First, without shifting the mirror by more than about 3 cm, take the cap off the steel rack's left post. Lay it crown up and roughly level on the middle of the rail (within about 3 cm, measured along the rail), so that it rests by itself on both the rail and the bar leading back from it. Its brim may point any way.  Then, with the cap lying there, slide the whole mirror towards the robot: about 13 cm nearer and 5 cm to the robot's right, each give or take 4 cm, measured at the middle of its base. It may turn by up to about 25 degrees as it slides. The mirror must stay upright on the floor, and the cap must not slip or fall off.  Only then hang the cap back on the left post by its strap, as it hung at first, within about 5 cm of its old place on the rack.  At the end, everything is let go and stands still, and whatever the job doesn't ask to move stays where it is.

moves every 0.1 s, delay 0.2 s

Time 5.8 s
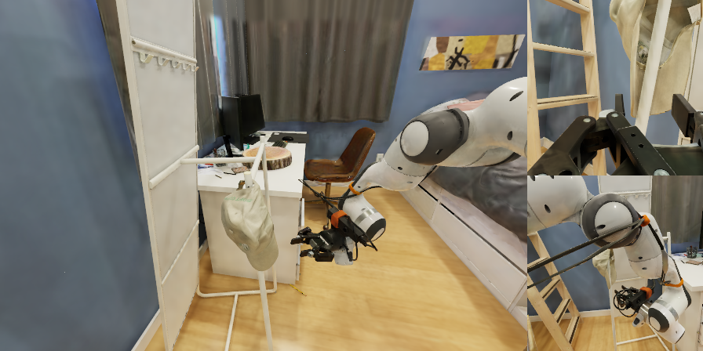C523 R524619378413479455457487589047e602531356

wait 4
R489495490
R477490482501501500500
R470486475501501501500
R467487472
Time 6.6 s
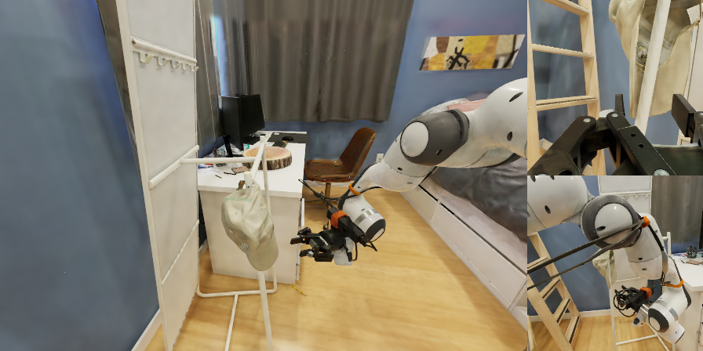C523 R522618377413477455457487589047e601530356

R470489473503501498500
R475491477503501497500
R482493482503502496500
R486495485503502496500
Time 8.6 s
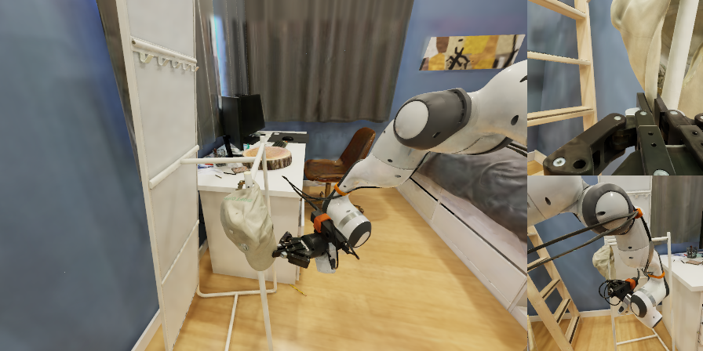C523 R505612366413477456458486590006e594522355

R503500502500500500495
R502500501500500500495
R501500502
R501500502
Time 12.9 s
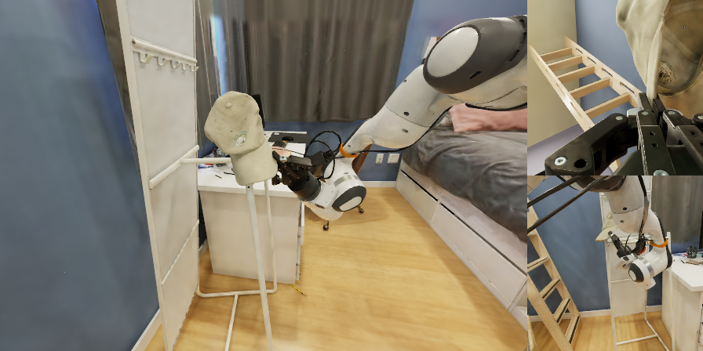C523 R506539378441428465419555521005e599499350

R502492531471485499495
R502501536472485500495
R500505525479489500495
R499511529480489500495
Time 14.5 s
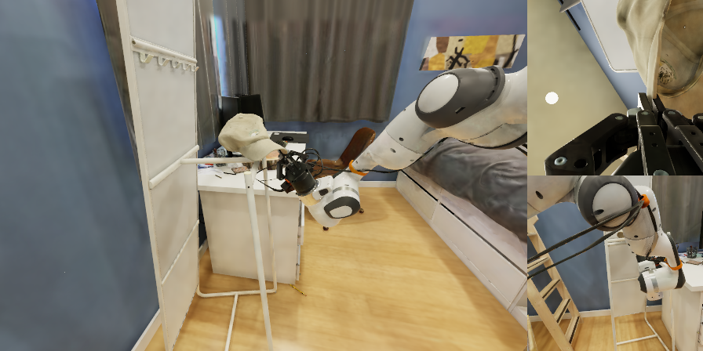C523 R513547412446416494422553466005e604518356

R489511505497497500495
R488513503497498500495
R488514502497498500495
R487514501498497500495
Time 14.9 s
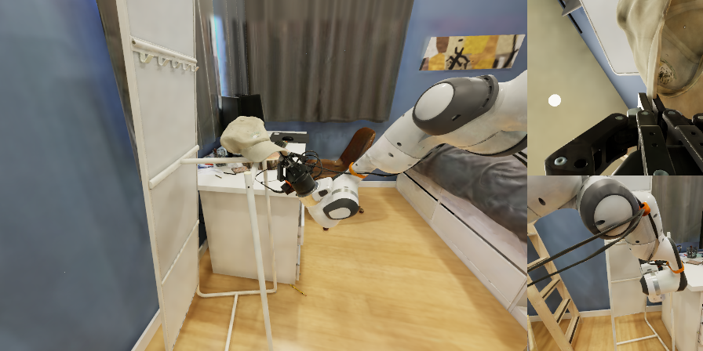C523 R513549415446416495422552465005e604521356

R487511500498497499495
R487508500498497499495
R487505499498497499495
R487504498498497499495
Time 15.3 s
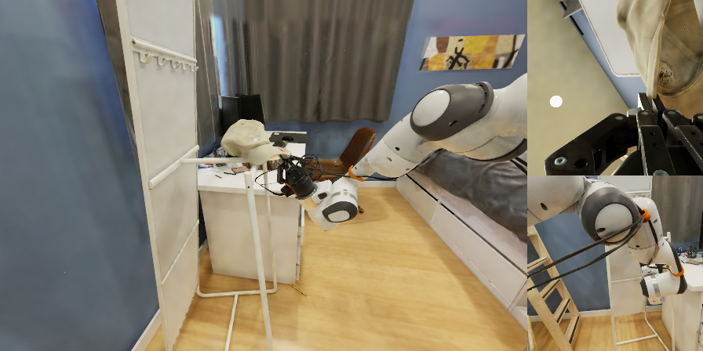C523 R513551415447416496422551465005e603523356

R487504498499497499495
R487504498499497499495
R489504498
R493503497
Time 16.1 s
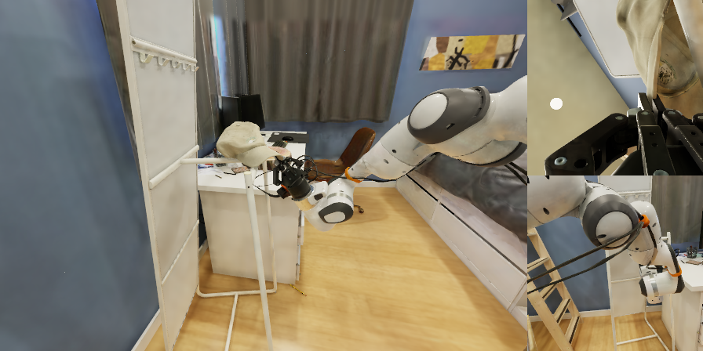C523 R510553415446416495423551462005e602526356

R502500501
R502500501
R502500501
R502500501
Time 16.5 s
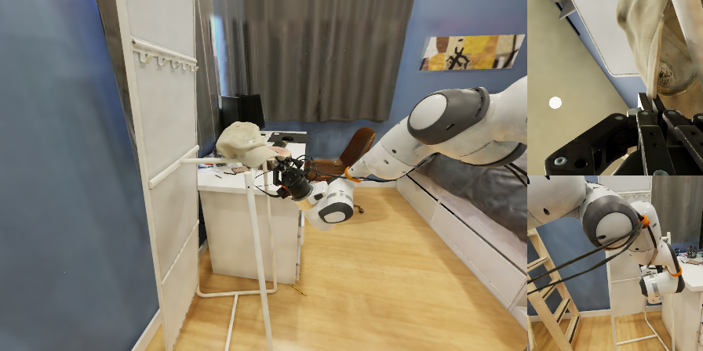C523 R510552415446416495423552462005e602526356

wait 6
R500500500499501500539
R500500500499501500539
R500500499499501500538
R499499498499501500528
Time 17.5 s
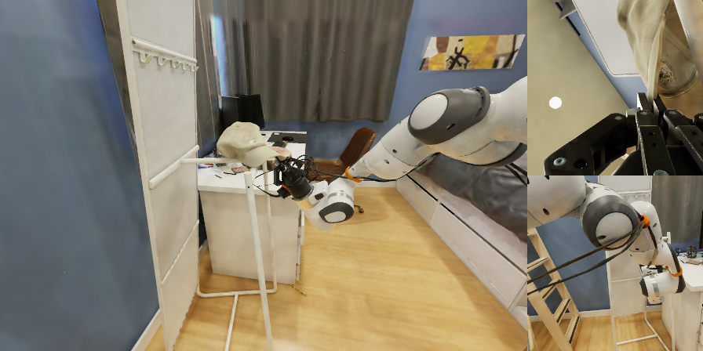C523 R510553415446416495423552462016e603526356

R498499497499500500520
R497498498500500500511
R498498499
R499498499
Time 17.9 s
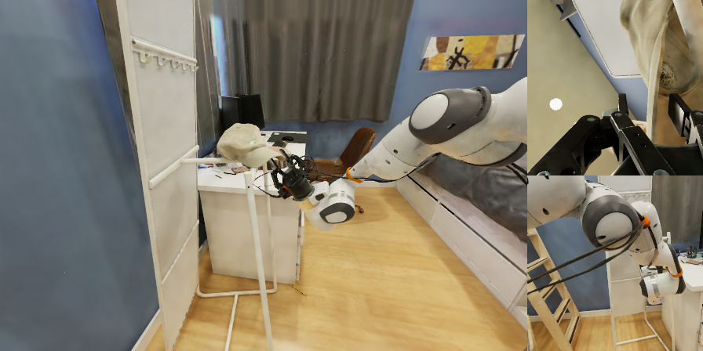C523 R511553415446416496423551462044e603526356

hold
hold
hold
hold
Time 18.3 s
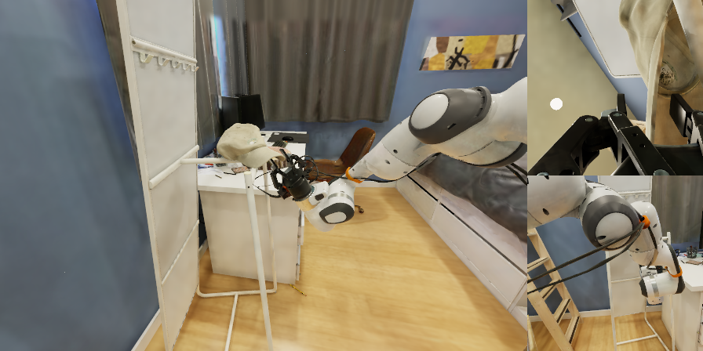C523 R510553415446416496423551462044e603526356

hold
hold
hold
hold
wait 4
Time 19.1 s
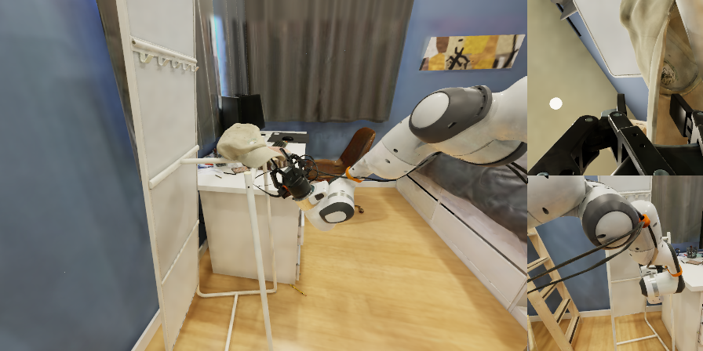C523 R511552415446416495423552462044e603525356

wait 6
R507513501
R514526501
R522537501501501500500
R519532500
R516536493509502502500
R511539487516504502500
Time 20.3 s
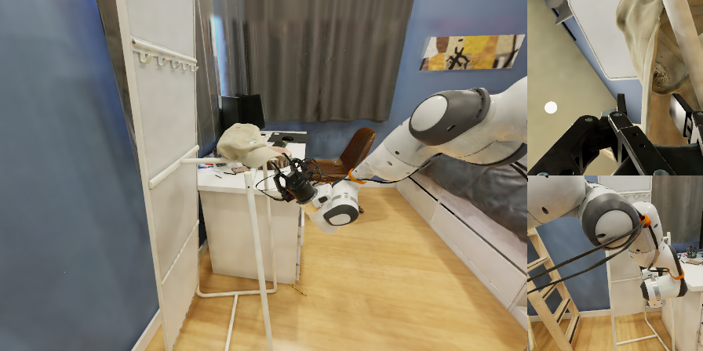C523 R514559416442419497425555463044e604527356

R507543481522505500500
R503547477526506499500
R501549474528506498500
R499549473529506498500
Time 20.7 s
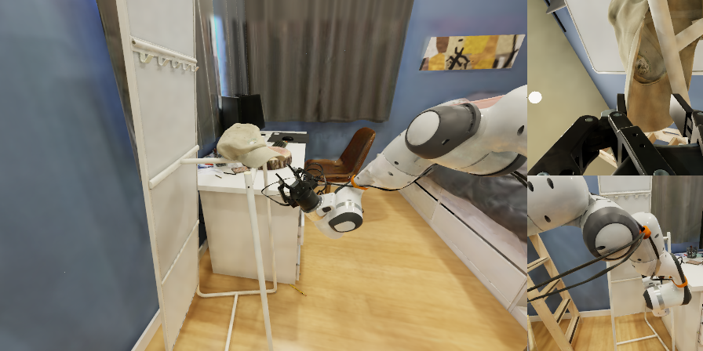C523 R516569413438422490425562477044e603534356

R500549472529506497500
R500550472529506497500
R501550472529506497500
R501550472529506497500
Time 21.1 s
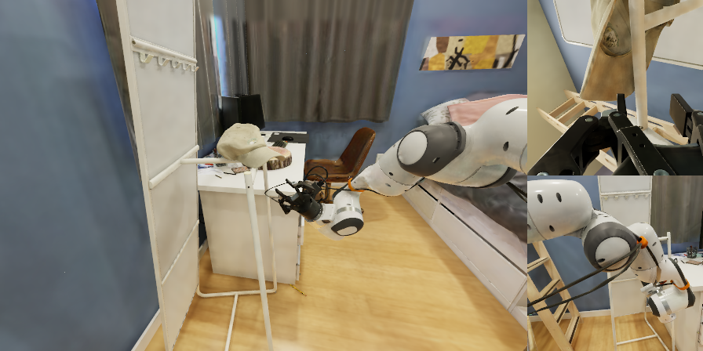C523 R514582407431431476429570502044e600541355

R501551472528507497505
R499552472528507496505
R498554473527507495505e489515496
R497554473527507494500e489510497
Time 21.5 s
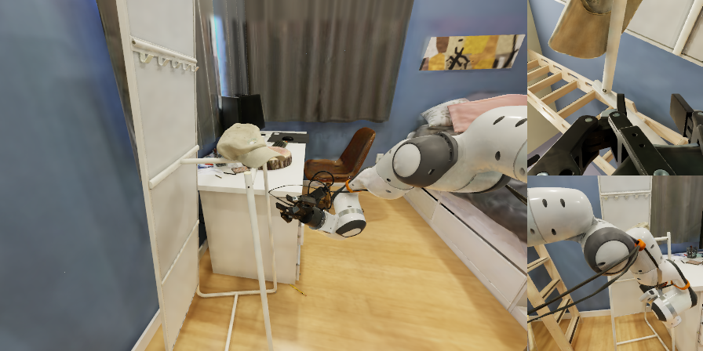C523 R514593400425443466434570528049e598544355

R496553472526507494500
R496552471526507494500
R497550470525507494500
R498548469525507493500
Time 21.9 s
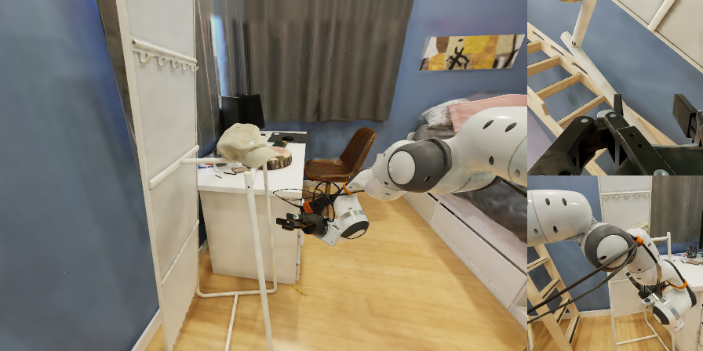C523 R513608395418458461443562553050e596544354

R498546469524507493500
R498545468524507493500
R497544467524507493500
R497544465524507493500
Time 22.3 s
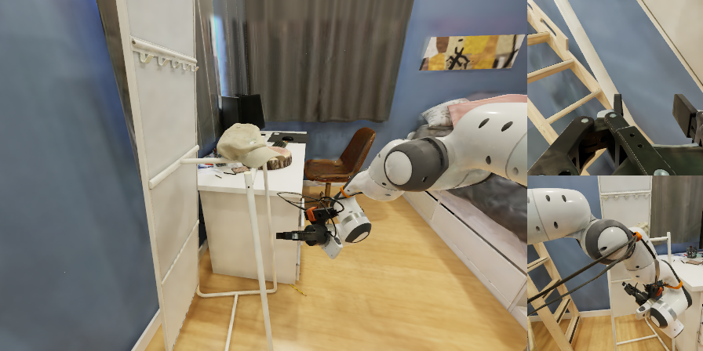C523 R513621390411475461454549574050e593541354

R497543464523507493500
R497543464523507493500
R496542465522508493500
R495541467522509494500
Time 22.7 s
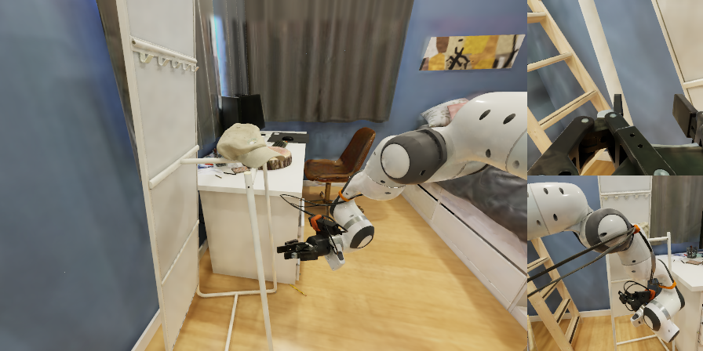C523 R512635383407492465464529588050e590536354

R489536468519508495505
R483532469516507495505
R473524471510504497500
R467516474506502498500e489500497
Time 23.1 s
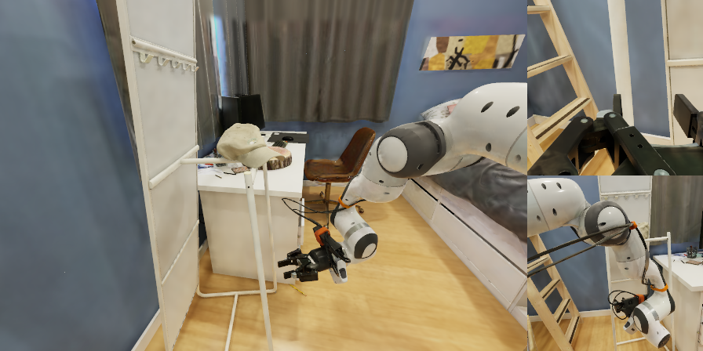C523 R511646378404505473474509596055e586533353

R466510477e491502497
R469506481
R474504484
R478504486
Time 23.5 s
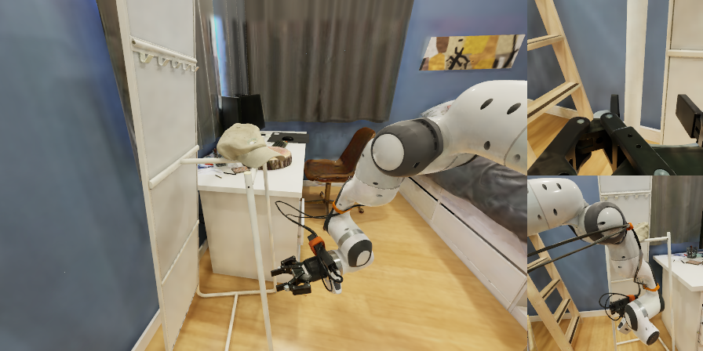C523 R503650373404510475475503597055e582532352

R480504487
R481504488
R482504488497501501500
R482504488
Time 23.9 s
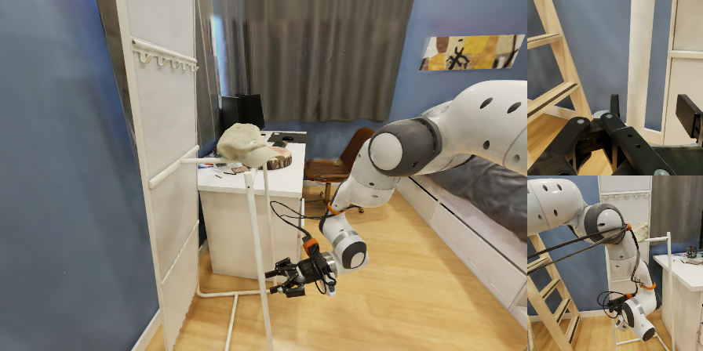C523 R500650372404510476476502597055e580532352

R481504488
R484504488497500501500
R486504488497500501500
R489504490497500501500
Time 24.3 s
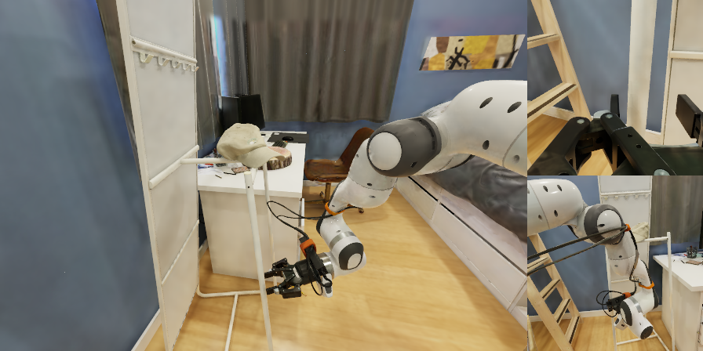C523 R497650371403511476476502597055e579532351

R490504491497500502500
R491503491497500502500
R491503491497500502500
R492504492497500501500
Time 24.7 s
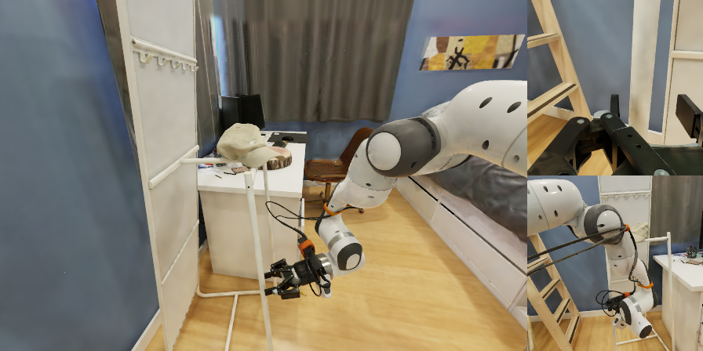C523 R496650371404511476476502597055e579532351

R495505494
R499505497
R501503500
R501501503
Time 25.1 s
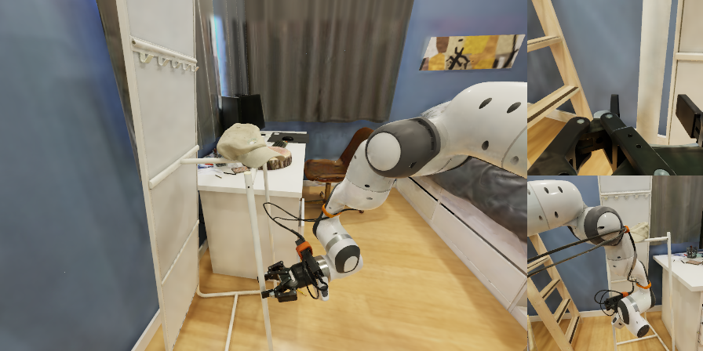C523 R494651368404510475476504597055e578533351

R501499504
R500499504
R499499503
hold
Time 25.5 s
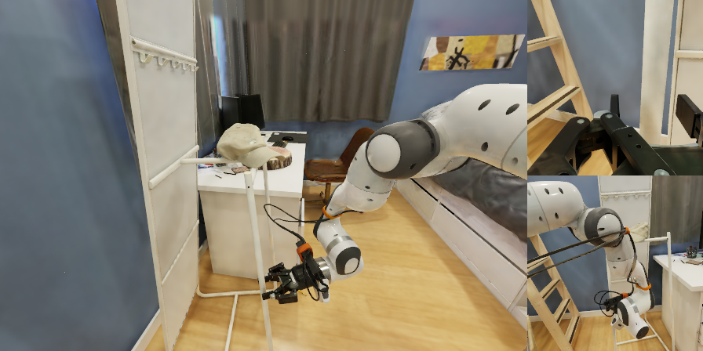C523 R494652368403509476476505597055e579533351

hold
R500500498
R501500498
R501500498
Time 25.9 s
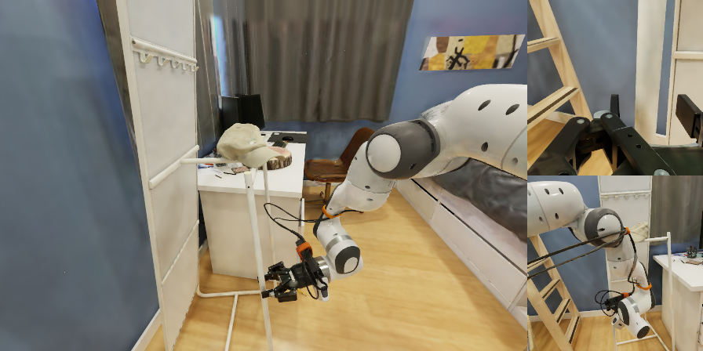C523 R494652369403509476477505597055e579533351

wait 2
R501499499501500501460
R501499499501500501460
R501499499501500501460
R501499499501500501460
R501499499501500501467
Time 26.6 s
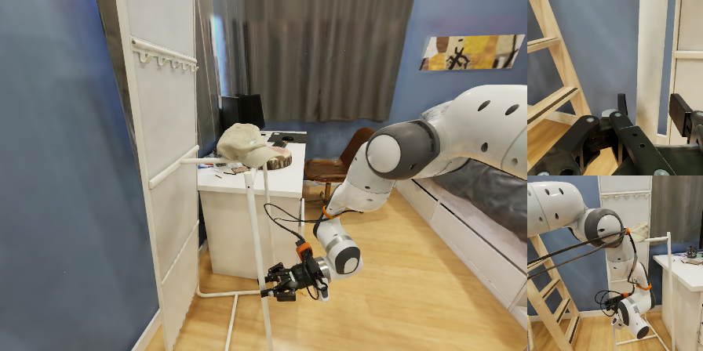C523 R494652369403509476477505597039e579534351

R501499499501500501476
R501499499501500501480
R501499499501500501480
R501499499501500501480
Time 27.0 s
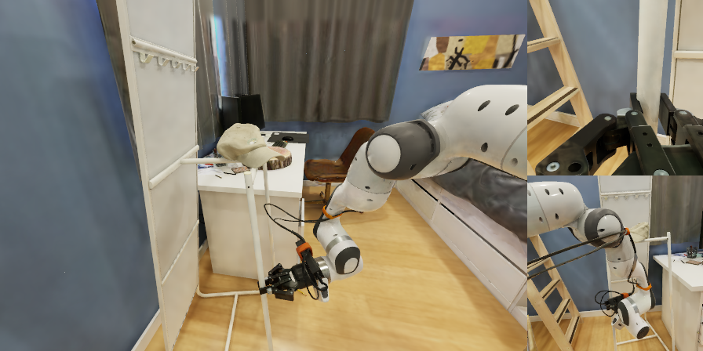C523 R494652369403509476477505597021e579534351

hold
hold
hold
hold
R503499495
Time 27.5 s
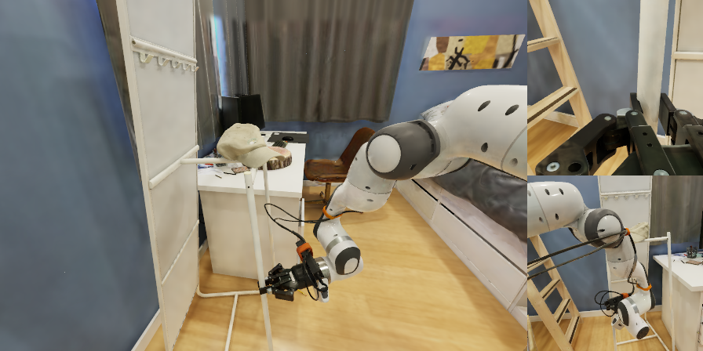C523 R494652369403509477477504597021e579534351

R506499492
R508499489
R511499485
R513499482
R516499478
R518499475
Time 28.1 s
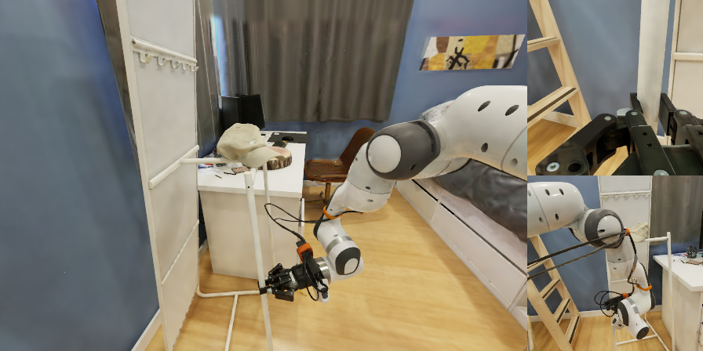C523 R494652369403508477477503597021e579534351

R521499471
R523499468
R525499466498498498490
R526499464497498498490
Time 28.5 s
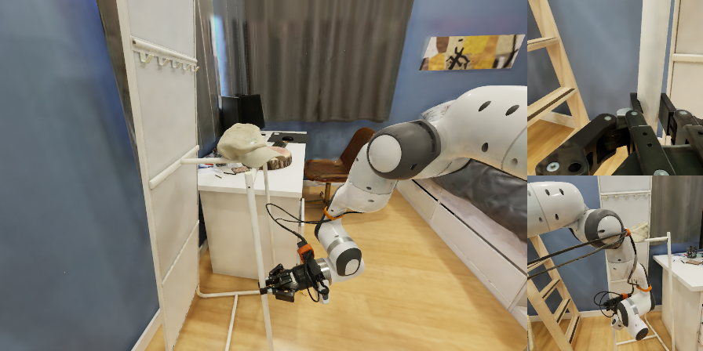C523 R495652368403508478478502598021e580534352

R527499462497498498490
R527499461497497497490
R528499460497497497490
R529499459497497496490
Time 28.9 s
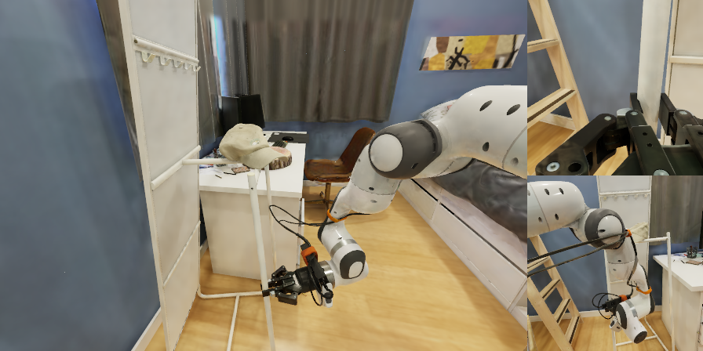C523 R497652366402506479479501598021e581534352

R529499459497496496490
R530499459497496496490
R530499459497495496490
R531499459497495496490
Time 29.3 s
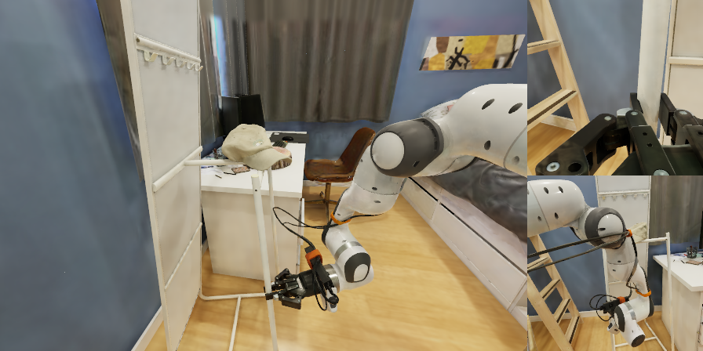C523 R499652364402506480480501598021e582533352

R532499459497495496490
R533499458498494496490
R533499458498494495490
R534499458498494495490
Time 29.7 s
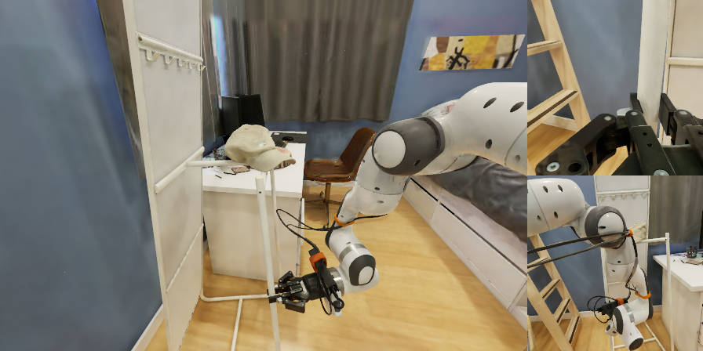C523 R502651361402505481481501598021e583533353

R534499458497494495490
R534499457497494495490
R535499457497494495490
R535499457497494495490
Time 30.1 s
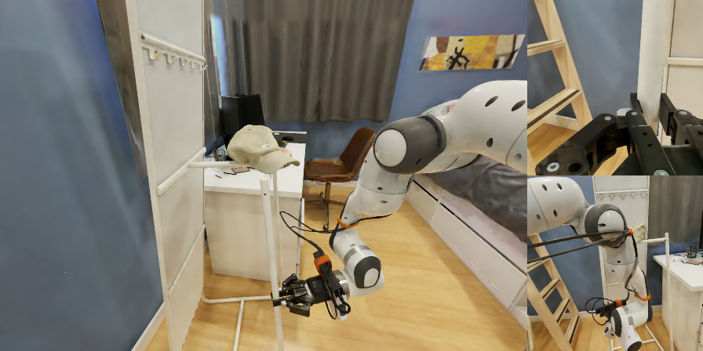C523 R505652358402505481481501598021e584532353

R535499457497493495490
R535499457497493495490
R535499457498493495490
R535499457498493495490
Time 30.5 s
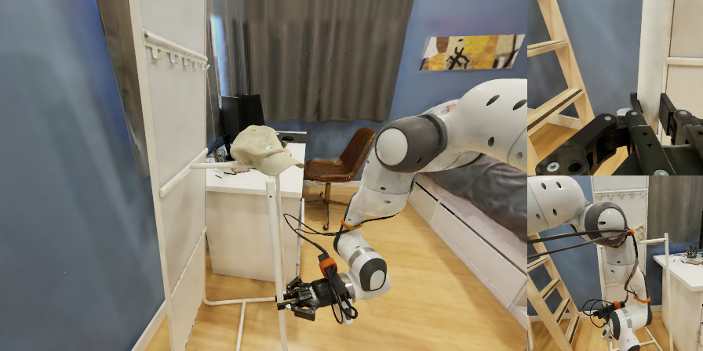C523 R508652356402505481481501598021e585531353

R535499457498493495490
R535499457498493495490e506486502
R535499457498493495490e506486502
R535499456498494495490
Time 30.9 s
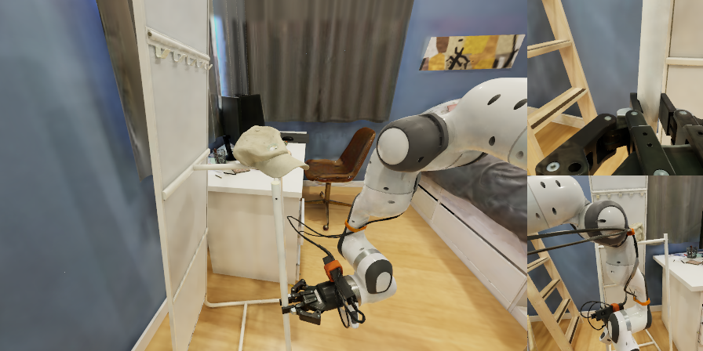C523 R511652353402505481481501598021e587531354

R535499457497494495490
R534499457497494495490
R534499457497493495490
R534499457498493495490
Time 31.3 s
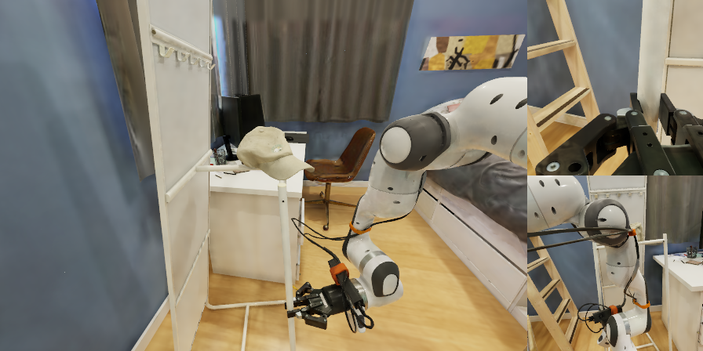C523 R515652350402505481481501598021e588531354

R534499457498493495490
R535499456498493495490
R535499456498493495490
R529499464498493495490
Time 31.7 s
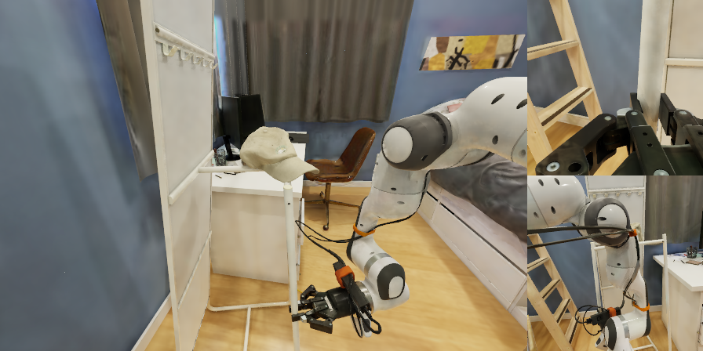C523 R518652347402505481481501598021e590530355

R522499473498493495490
R517499480498493495490
R513499485498494495490
R511499487498494495490
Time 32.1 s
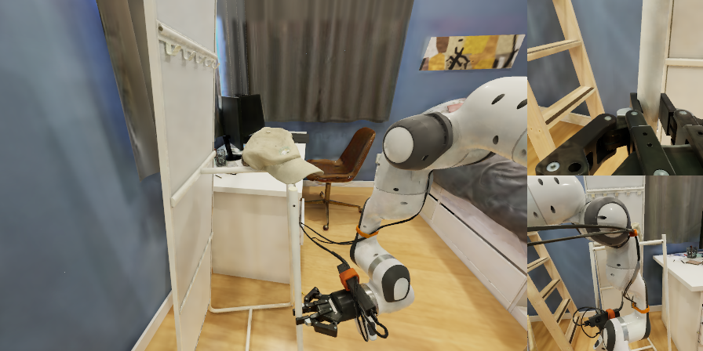C523 R519652346402505480480501598021e590530355

R511499488498494495490
R510499490498494495490
R508499493498494495490
R506499495498494495490
R505499498498494495490
R504499499498494495490
R504499499498494495490
R504499499498495495490
R504499499498495495490
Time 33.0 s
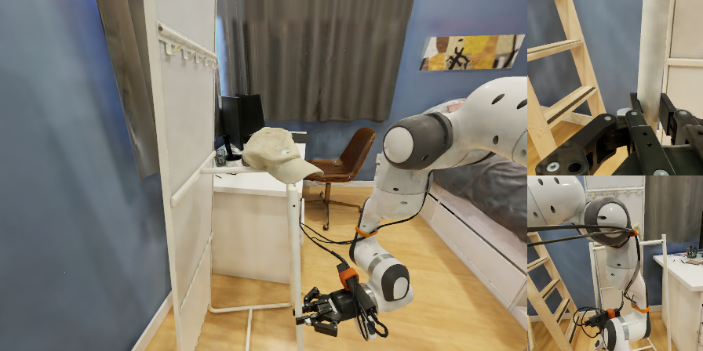C523 R519652346402505479479501598021e590530355

R504499499498495495490
R504499499498496495490
R504499499498496495490
R504499500498497495490
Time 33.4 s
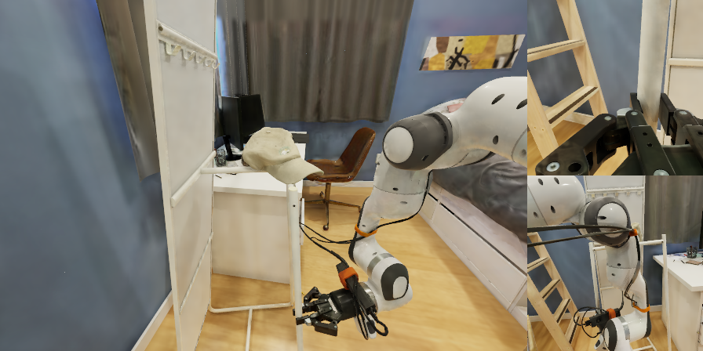C523 R519652346403505477477502597021e590530354

R504499500499498496490
R503499500
R503499500
R503499500
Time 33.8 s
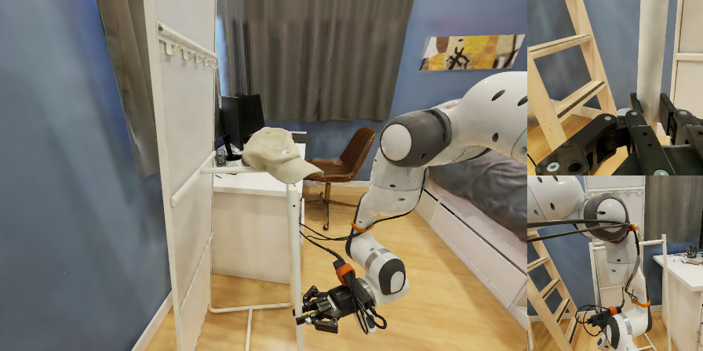C523 R520652346404508473474504596021e588528354

R503498500
R503498500
R503498500
R502499500499502501514
R502499500
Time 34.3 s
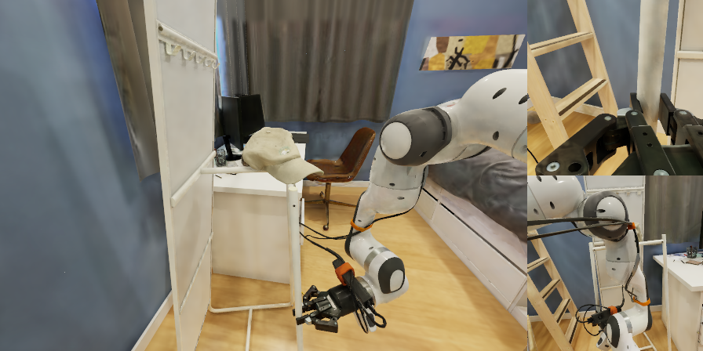C523 R520652346404510473473504596021e587527354

R501499500499502501519
R498500501500503501512
R505495505500503502513
R514491508500503503509
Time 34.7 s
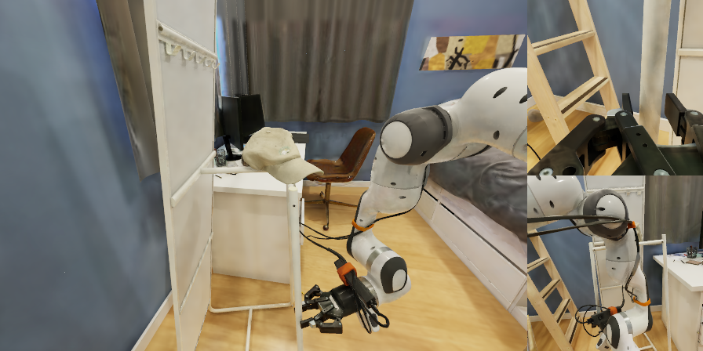C523 R522652345404511473473505596040e588526354

R526481515497501504507
R534472521494500504500
R526465525487498505500
R514461527481496506500
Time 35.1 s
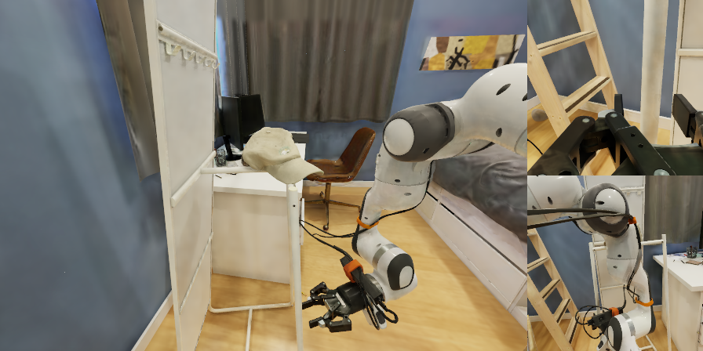C523 R529648347405510471472507596048e591524354

R503460526477493507500
R496462525475491508500
R495465525475490508500
R496467526475491508500
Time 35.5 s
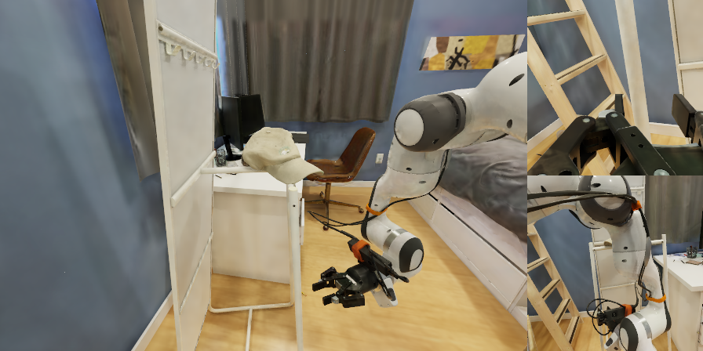C523 R536634354406499465466527590048e596520355

R499468527475491508500
R501468528474491508500
R502469529474491509500
R501471529474491509500
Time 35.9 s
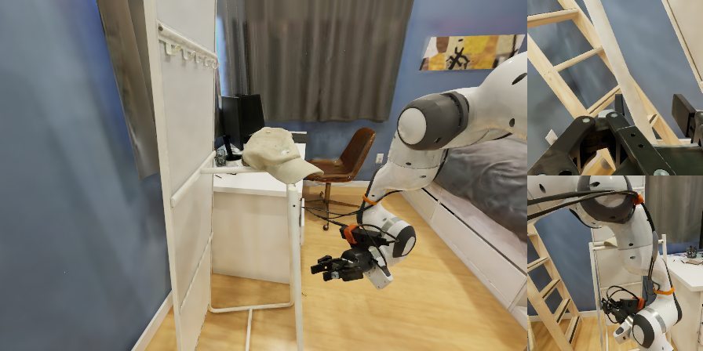C523 R537621360411485457456548576048e598520355

R501472528474491510500
R500472528474492510500e520535504
R500472528474492510500e521535503
R501471529475492511500
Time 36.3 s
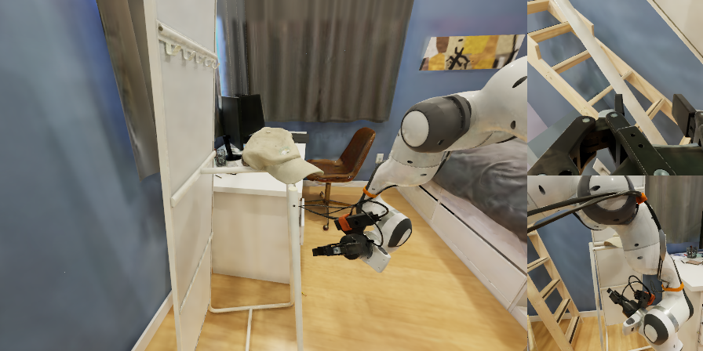C523 R539609366416470455447564555048e601522356

R503469530475492511500
R503469532475492511500
R502469533474493511500
R501468535474495511500
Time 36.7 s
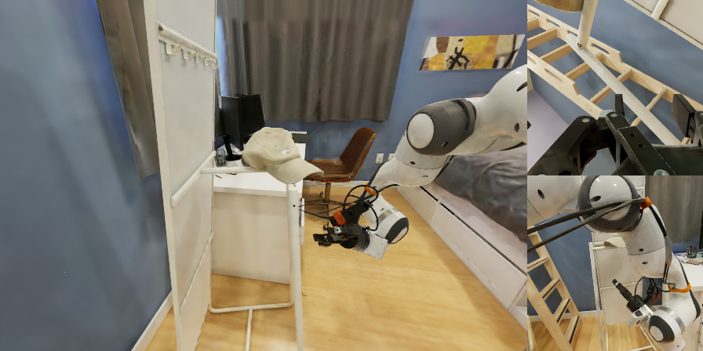C523 R541597372423454456439574530048e605524356

R501468536474495511500
R503468536474495511500
R504467536474495511500
R505466536474496511500
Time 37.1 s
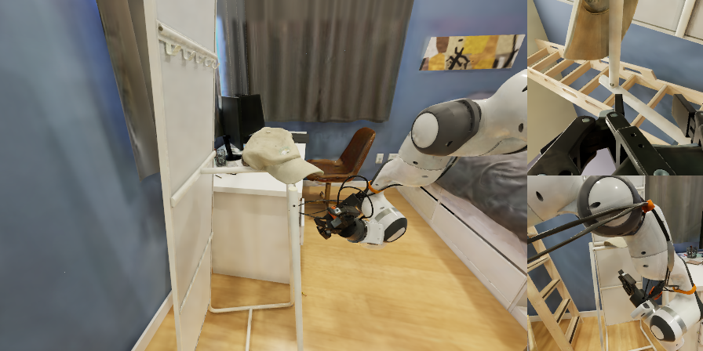C523 R542586378429440463435576502048e608525356

R505465536474496511500
R505464535473497510500
R506462535473497509500
R506459534473497509500
